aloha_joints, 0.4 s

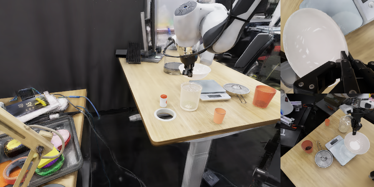R joints -2 26 -6 -123 -56 148 24, 585 -140 110, 14 -50 -85, -26 81 -52, 4. Camera 207 528 411, 65 -58 -48, -67 -74 -2
[-0.030, 0.447, -0.097, -2.140, -0.975, 2.589, 0.425, 0.04]

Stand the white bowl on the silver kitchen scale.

[-0.057, 0.323, -0.183, -2.335, -1.181, 2.730, 0.487, 0.00]
